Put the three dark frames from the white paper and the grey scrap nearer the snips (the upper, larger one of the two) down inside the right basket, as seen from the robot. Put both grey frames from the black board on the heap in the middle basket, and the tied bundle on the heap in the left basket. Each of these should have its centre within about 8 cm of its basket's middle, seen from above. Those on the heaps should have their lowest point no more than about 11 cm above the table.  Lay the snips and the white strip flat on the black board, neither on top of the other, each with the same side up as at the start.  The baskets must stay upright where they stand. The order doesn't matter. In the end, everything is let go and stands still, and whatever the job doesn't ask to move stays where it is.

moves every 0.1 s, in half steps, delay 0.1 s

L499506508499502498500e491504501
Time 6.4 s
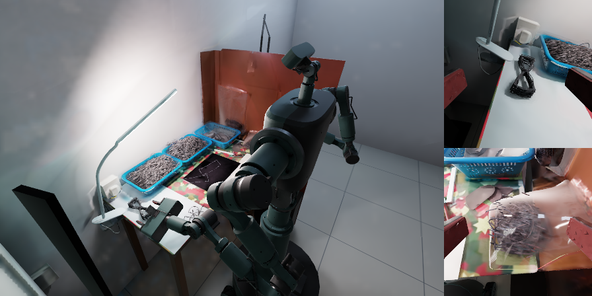C534 R562686553437563545559501581086e668665488 L422678396425535555549473583086e537673321

R504504502 L494520526495506494500e468512506
R504504502 L488534551491512487500e436524514
L482542570485516486500e406530524
L477544577479518485500e386526531
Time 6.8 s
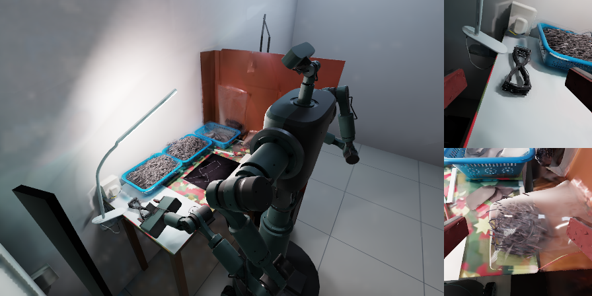C534 R562686553437563545559501581086e668665488 L420684404431543558552475582086e528676324

L470540571474520484500e371520537
L462532557468518486500e363508540
L457522536465514489500e366496541
L454510519465510493500e380484536
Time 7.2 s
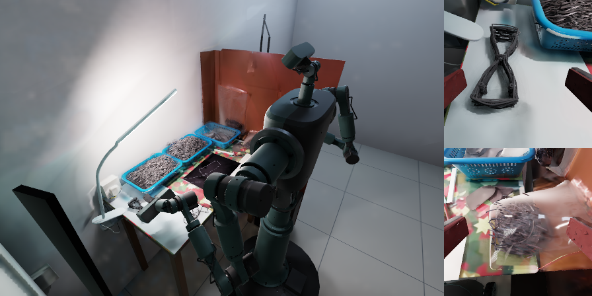C534 R562686553437563545559501581086e668665488 L414693419445563554561486578086e502679332

L456500505469506495500e397478528
L464494494478504497500e423478519
L474494492486502498500e455486510
L491498494e482494503
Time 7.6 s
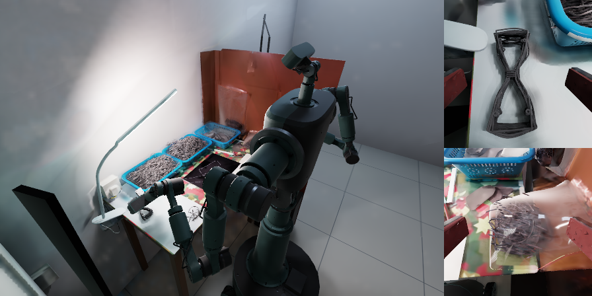C534 R562686553437563545559501581086e668665488 L406693420450575543564499577086e482676338

hold
L499502496
L499502496
L499502496
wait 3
L496512501500498500464
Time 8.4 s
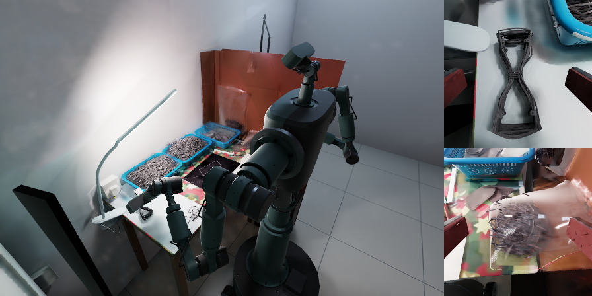C534 R562686553437563545559501581086e668665488 L406693420450576542565500576086e480675339

L491522504500496500464
L492524506500496500479
L491524504500496500495
L491522504
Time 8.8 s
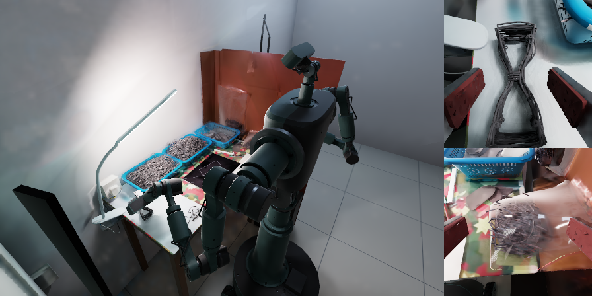C534 R562686553437563545559501581086e668665488 L404698421450576540563500578053e481675339

L495522504
L498522501
L500522500
L500520500
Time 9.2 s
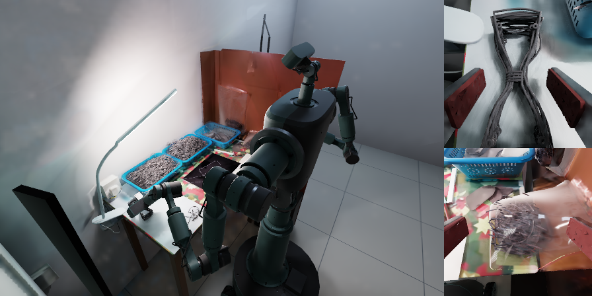C534 R562686553437563545559501581086e668665488 L403703422450576540563500578052e482676339

L502516499
L500512500
L499510498
L500504500500498500460
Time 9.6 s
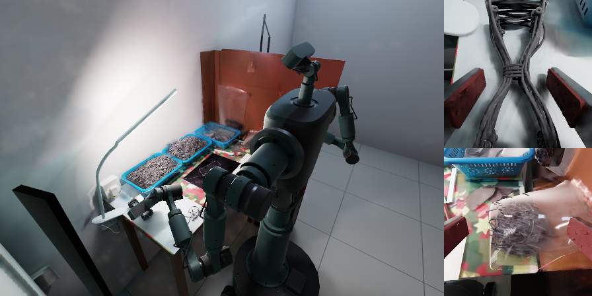C534 R562686553437563545559501581086e668665488 L403706422450576540563500578052e483676339

L500502500500498500460
L500500500500500500464
L500500500500500500471
L500500500500500500471
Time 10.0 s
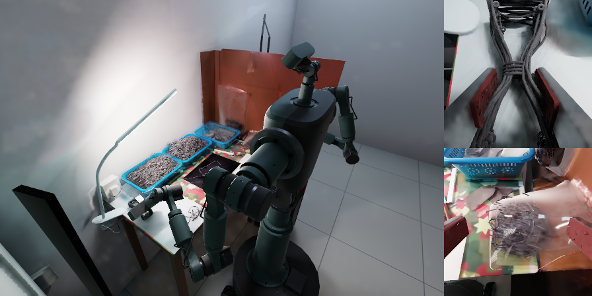C534 R562686553437563545559501581086e668665488 L403706421449576540562500579031e483676339

L500500500500500500471
L500492500
L500484500
L500478503
L500474507
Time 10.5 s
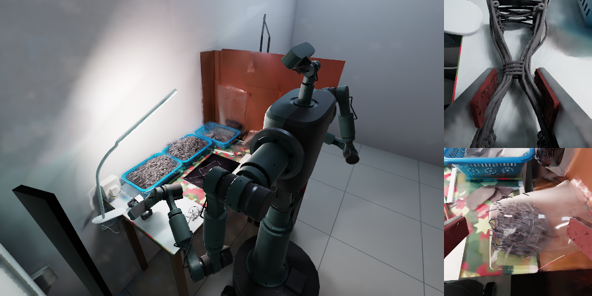C534 R562686553437563545559501581086e668665488 L403705421449577539561501579031e483676339

L500474510
L500480507
L500492503
hold
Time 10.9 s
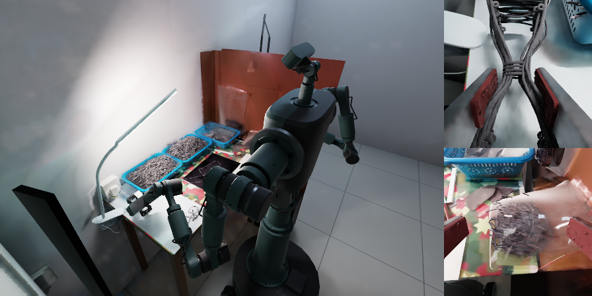C534 R562686553437563545559501581086e668665488 L403700422449577539561501579030e481675342

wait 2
L498476501500502500490e493498508
L495422504500506500490e474490529
L500386503500510500490e461482541
L504406502501510502490e468484534
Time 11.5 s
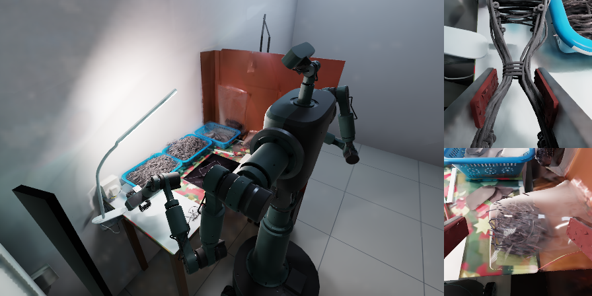C534 R562686553437563545559501581086e668665488 L403689423451577541564501577030e478674345

L501460502e486492515
L500492500
hold
hold
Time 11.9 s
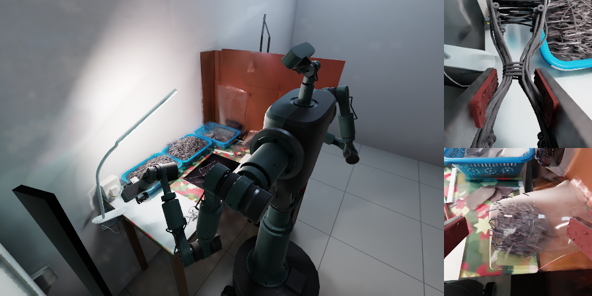C534 R562686553437563545559501581086e668665488 L403680423451576543567501575030e474672349

hold
L497502510e498498507
L496508535500502497490e493494520
L494512569502506496490e486488538
L494512596503510498490e482482553
L496512617502510499490e480476564
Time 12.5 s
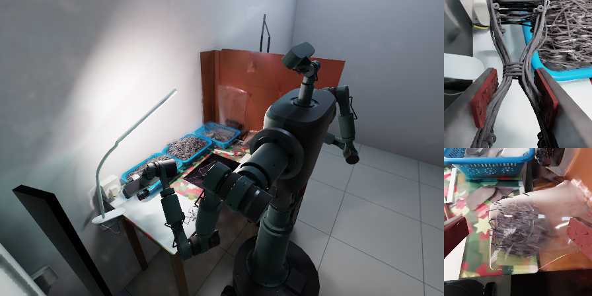C534 R562686553437563545559501581086e668665488 L402683433454577544569499573030e472670355

L502510628502512499490e479470573
L506504630501514502490e480464574
L509500625501512502490e480460571
L511496613501512502490e484458566
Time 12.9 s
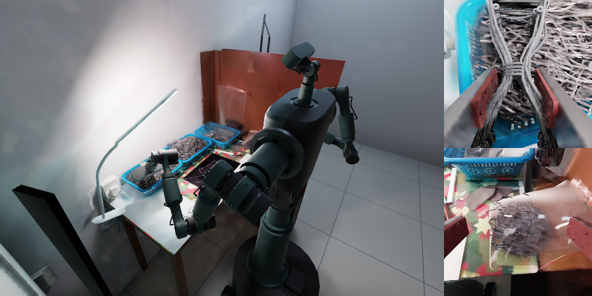C534 R562686553437563545559501581086e668665488 L403686460459577549575499566030e468664369

L511494593500510503490e486462555
L509494570500508503490e491470541
L505494541500506503490e495482524
L503496515e499494508
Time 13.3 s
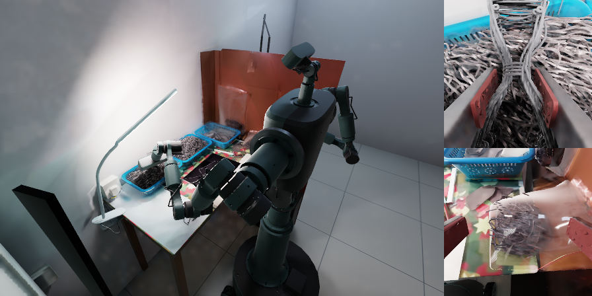C534 R562686553437563545559501581086e668665488 L406685478461577551580500560030e466657380

hold
hold
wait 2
L499508498
L499514498
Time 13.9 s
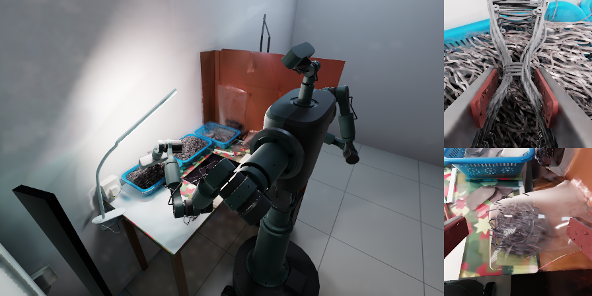C534 R562686553437563545559501581086e668665488 L406685480461576552580500560030e466656381

L498512501
L500512500
L500510500
L500506500500500500517
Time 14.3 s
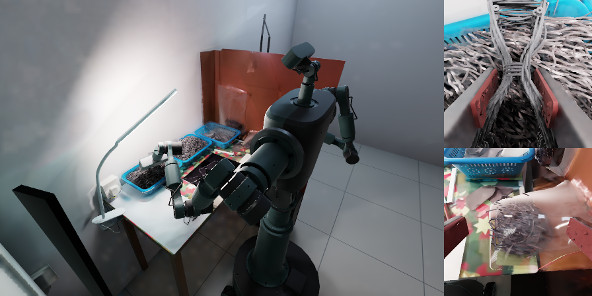C534 R562686553437563545559501581086e668665488 L406687480462576552580500560030e466656381

L501500502500500500517
L500500500500500500511
hold
hold
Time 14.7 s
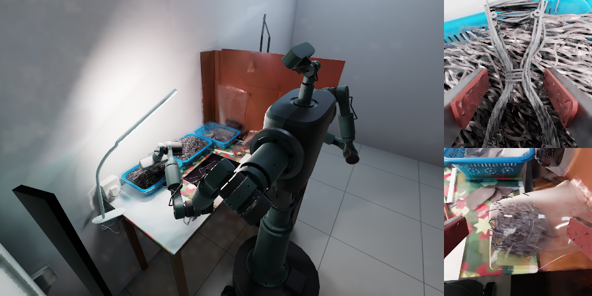C534 R562686553437563545559501581086e668665488 L406688480462576552580500560046e466657381

hold
L502488499
L504478495
L504476495
L504476495
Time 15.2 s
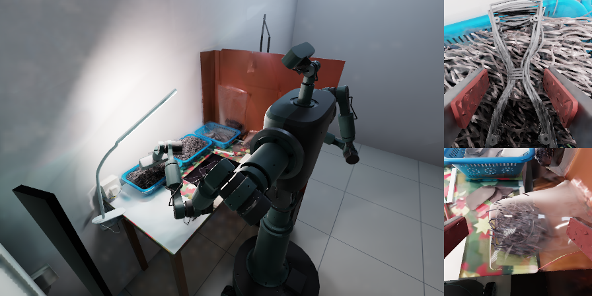C534 R562686553437563545559501581086e668665488 L406685479461576552580500560046e466657381

L502482496
L502494499
hold
hold
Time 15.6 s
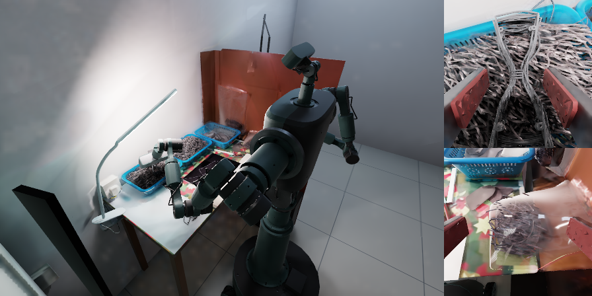C534 R562686553437563545559501581086e668665488 L407683478461576552580500560046e466657380

hold
L502498493e502504496
L506494478e505512486
L513492461e510522473
L521490440e513532461
L526488424e518536450
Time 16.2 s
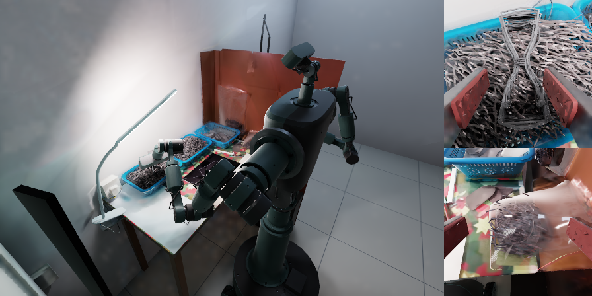C534 R562686553437563545559501581086e668665488 L409680472461576552580500560046e467660377

L533488414e522538445
L538486406e524538441
L539486404e524534441
L537486408e523528443
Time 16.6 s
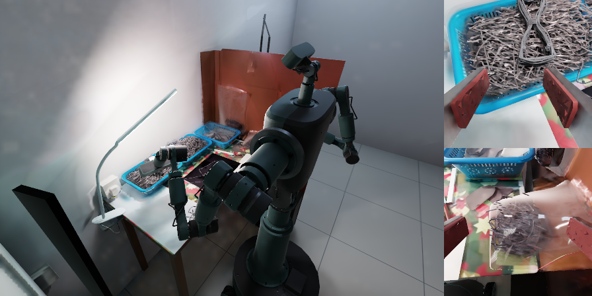C534 R562686553437563545559501581086e668665488 L416676453461576552580500560046e471667365

L534488421e522522452
L525492440e517516463
L516496464e511510477
L507500485e506504491
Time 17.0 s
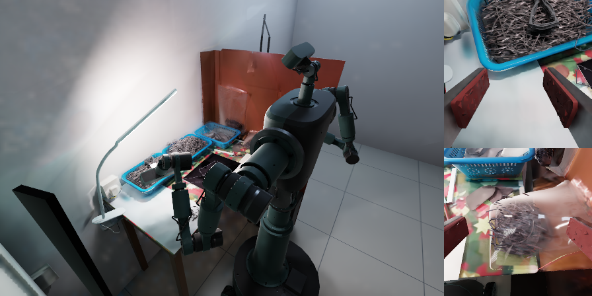C534 R562686553437563545559501581086e668665488 L422673438461576552580500560046e475671357

hold
hold
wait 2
R498504501499502498500e493506500
R489514505495508496500e470518502
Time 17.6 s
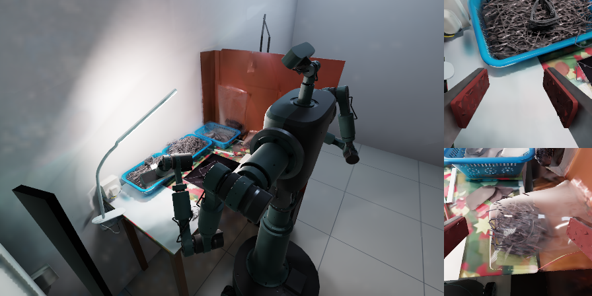C534 R562686553438564546560501580086e666666488 L423673437462576552580500560046e475672356

R478528511489514495500e440534506
R467534512485518493500e414544511
R455532510483522490500e387546518
R445522506480524490500e369542524
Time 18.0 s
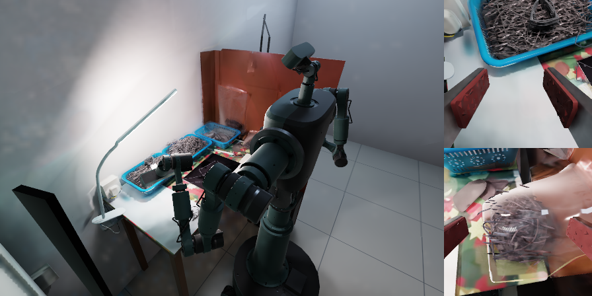C534 R557693555447571546569504572086e653672490 L423673437462576552580500560046e475672356

R436510497479524488500e357532528
R434494491481522487500e354518527
R436478487485520489500e361504527
R443468482486518491500e376492524
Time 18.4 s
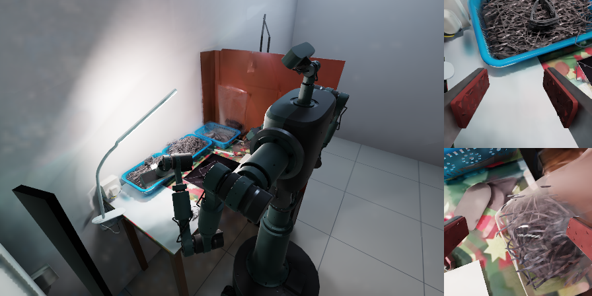C534 R544694554463582543581507558086e624678495 L423673437462576552580500560046e475672356

R451464481489514491500e395486519
R465468486492510493500e422484512
R479478491498506497500e456490507
R492492496e487496502
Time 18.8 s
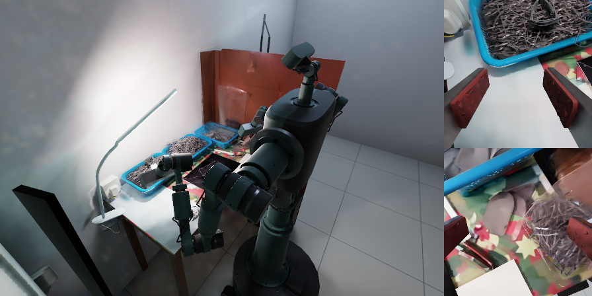C534 R535688551472587539587506549086e603676499 L423673437462576552580500560046e475672356

hold
hold
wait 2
R496506501496504498500e491498501
R484526502491512494500e475492506
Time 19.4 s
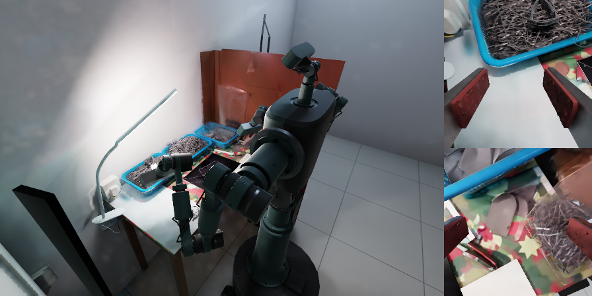C534 R535687551473588539587506548086e601675499 L423673437462576552580500560046e475672356

R471544501485520489500e458486511
R467554499479526485500e445482513
R468552496479526488500e445478513
R472540493482522489500e455480510
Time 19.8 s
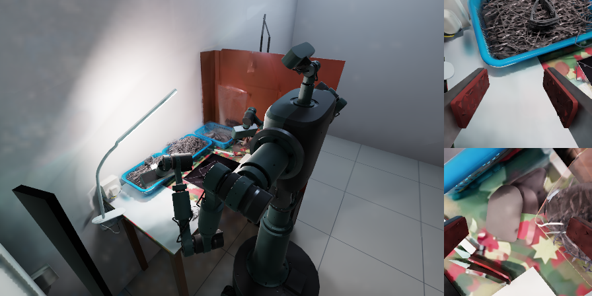C534 R529697551486594531595503532086e593672501 L423673437462576552580500560046e475672356

R482524493489514491500e469486508
R493508498e488494501
hold
hold
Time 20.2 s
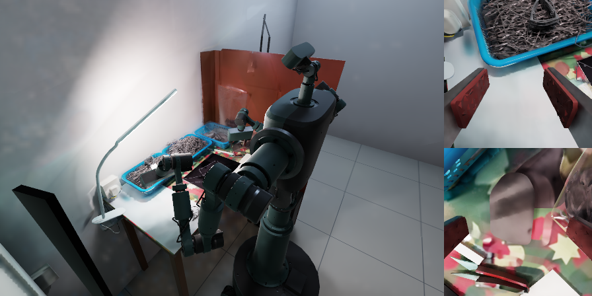C534 R526702549493597525597501524086e587670503 L423673437462576552580500560046e475672356

hold
hold
R498502501500500500473
R497504502500502500473
R497504502500502500487
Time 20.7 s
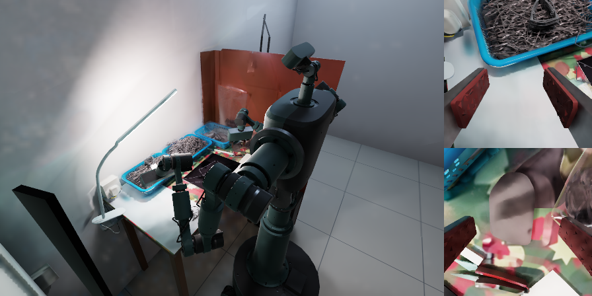C534 R526702550494597525597500524068e587670503 L423673437462576552580500560046e475672356

R495504504
R495506504500502500500
R497506502
R497504502500502500500
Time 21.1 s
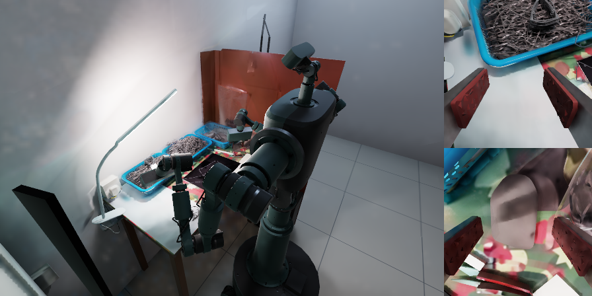C534 R525703550494597525597500523060e586670503 L423673437462576552580500560046e475672356

R497504502
R497504502500502500500
R497504502
R495504504500504500500
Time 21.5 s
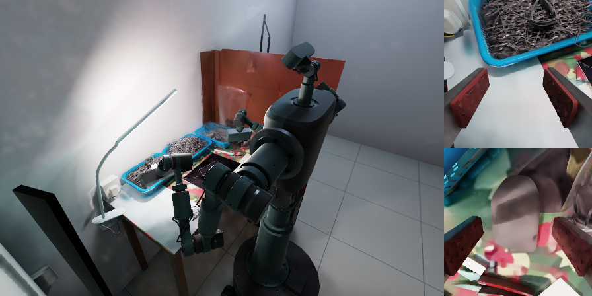C534 R525704551494597525598500521060e586669503 L423673437462576552580500560046e475672356

R495504504
R497504502
R500502500
hold
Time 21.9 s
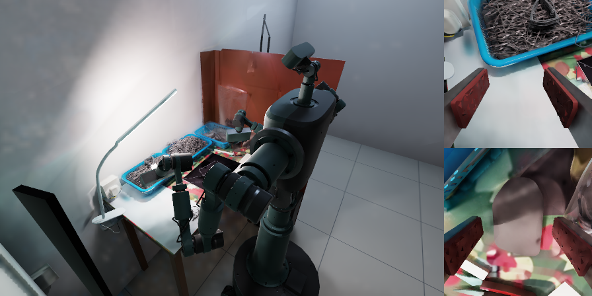C534 R524705551495597526598500520060e585669503 L423673437462576552580500560046e475672356

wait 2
R500506500
R500512500
R500512500
R500510500
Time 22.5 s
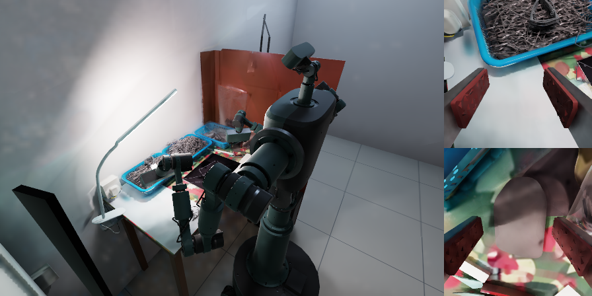C534 R523706551494596526598501520060e586669503 L423673437462576552580500560046e475672356

R500506500
R500504500
R500504500
R500504500
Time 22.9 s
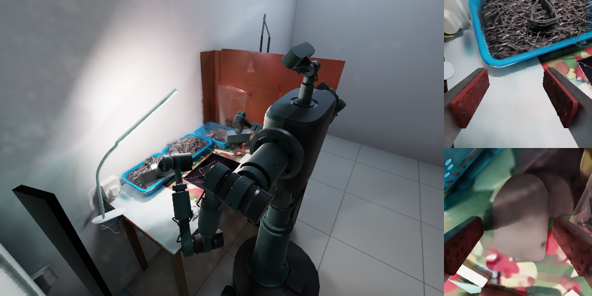C534 R523707551494596526598501520060e586670503 L423673437462576552580500560046e475672356

R500502500500502500460
R500502500500502500460
R500500500500500500460
R501500502500500500460
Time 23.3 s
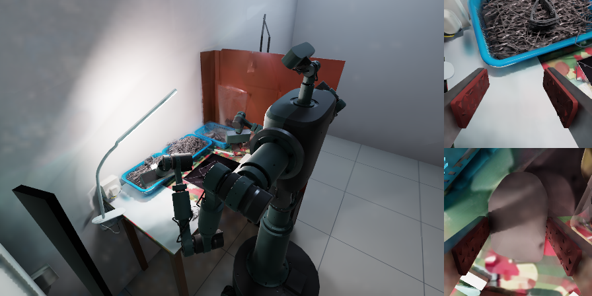C534 R523708551494597526598501519049e586670503 L423673437462576552580500560046e475672356

R500500500500500500460
R500490500
R500482500
R506478495
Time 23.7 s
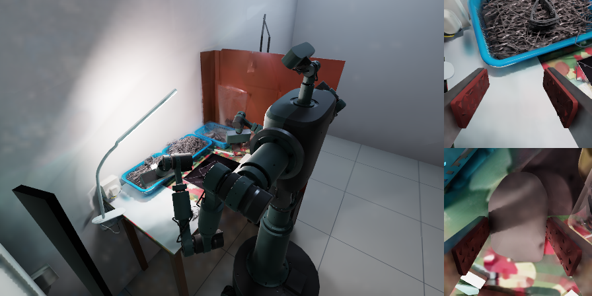C534 R524707551495597525598500519049e586670503 L423673437462576552580500560046e475672356

R511478492
R513478491
R510482493
R503492498
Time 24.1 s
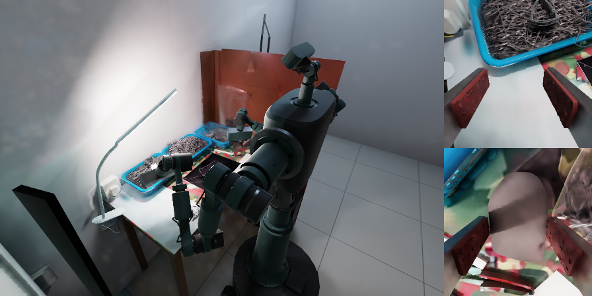C534 R526702550495597526598501519049e586669502 L423673437462576552580500560046e475672356

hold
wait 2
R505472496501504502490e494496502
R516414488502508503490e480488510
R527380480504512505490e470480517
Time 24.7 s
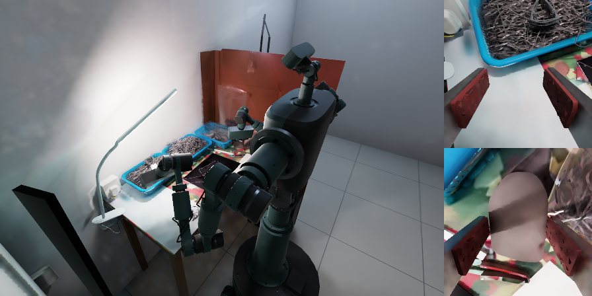C534 R528696549495596526599501517042e585669503 L423673437462576552580500560046e475672356

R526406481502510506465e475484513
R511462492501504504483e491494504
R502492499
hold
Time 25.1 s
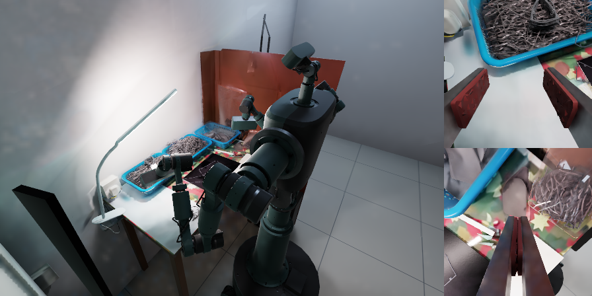C534 R531681546493596528599504511000e580666505 L423673437462576552580500560046e475672356

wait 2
R498512501496500498540
R495524504493500498540
R494526505493502498540
R495526504492502499525
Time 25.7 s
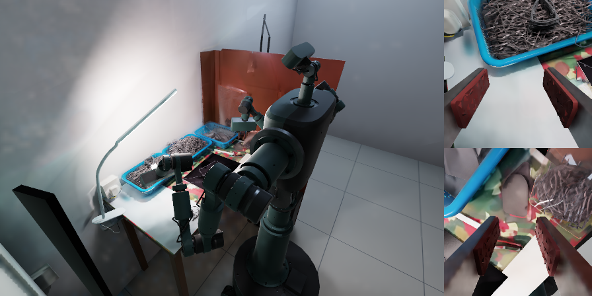C534 R531684546494597525599503511039e581666505 L423673437462576552580500560046e475672356

R495526504492500499507
R495526504493500498500
R495524504493502498500
R495522504492502499500
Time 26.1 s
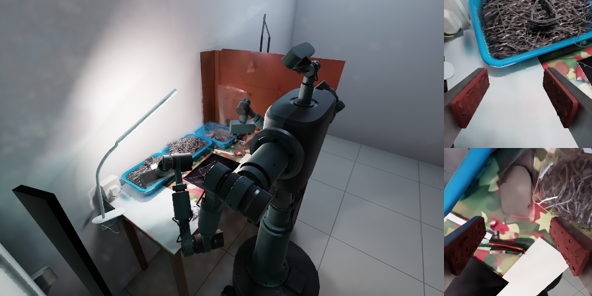C534 R530690547496598519599502510055e581666505 L423673437462576552580500560046e475672356

R496520505494500499500
R498518504494500499500
R497516502
R497512502497502500500
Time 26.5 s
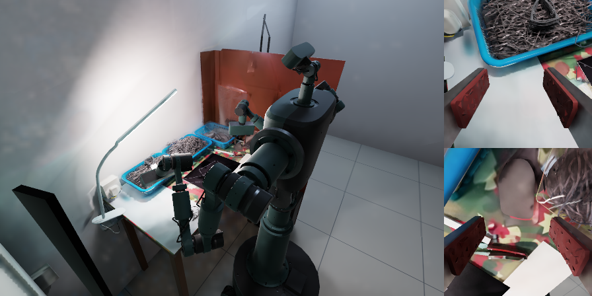C534 R529694548497599514600502510055e581666506 L423673437462576552580500560046e475672356

R498512501496502498500
R498512501496500498500
R497510502
R497510502497500500500
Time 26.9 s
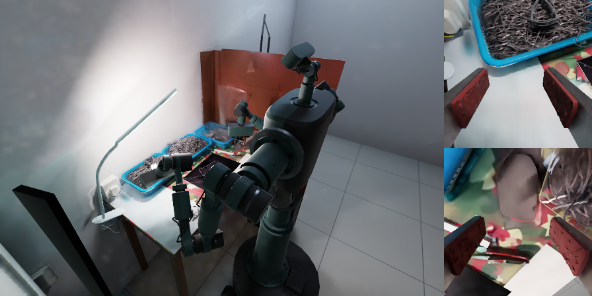C534 R528696548498599512600501509055e581666507 L423673437462576552580500560046e475672356

R498510501
R498508501497500500500
R498508501
R498506501497502500500
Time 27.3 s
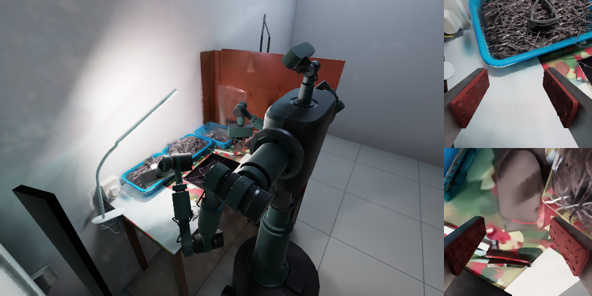C534 R528698548498599510600501509055e581666507 L423673437462576552580500560046e475672356

R500506500
R498506501
R498506501497500500500
R500506500
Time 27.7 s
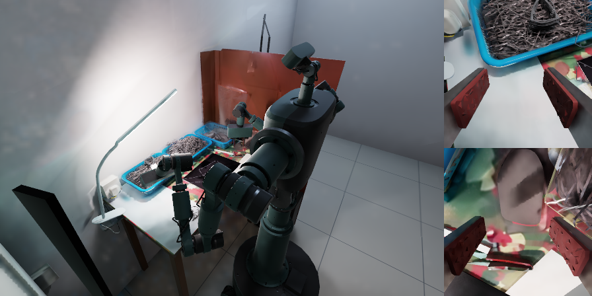C534 R527700548498600509600501508055e580666507 L423673437462576552580500560046e475672356

R498506501
R500506503
R500506503497500500500
R498506501
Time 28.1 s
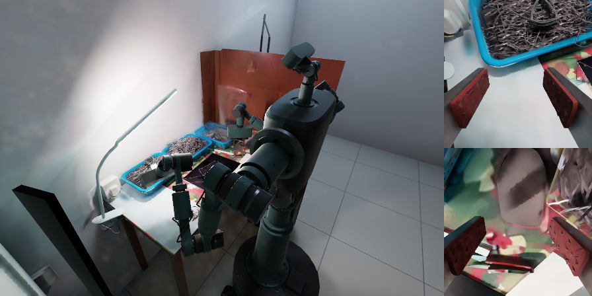C534 R527701549499600507600501508055e581666508 L423673437462576552580500560046e475672356

R500504500
R500504500497500500500
hold
hold
